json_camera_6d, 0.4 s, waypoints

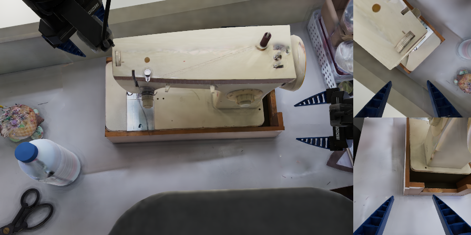R 287 10 834, -76 8 65, -3 -100 9, 72. L -163 -151 703, 26 35 90, -67 74 -9, 62. Camera 900, 0 -26 -97
{"right": {"position": [0.287, 0.010, 0.834], "rotation": [-0.652, -0.046, -0.756, -0.031, -0.996, 0.087], "gripper": 0.072}, "left": {"position": [-0.163, -0.151, 0.703], "rotation": [0.693, 0.582, -0.426, -0.672, 0.736, -0.087], "gripper": 0.062}}

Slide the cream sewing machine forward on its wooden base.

{"right": {"position": [0.245, 0.013, 0.866], "rotation": [-0.649, -0.043, -0.760, -0.038, -0.995, 0.089], "gripper": 0.073}, "left": {"position": [-0.121, -0.134, 0.713], "rotation": [0.686, 0.586, -0.432, -0.678, 0.730, -0.087], "gripper": 0.061}}
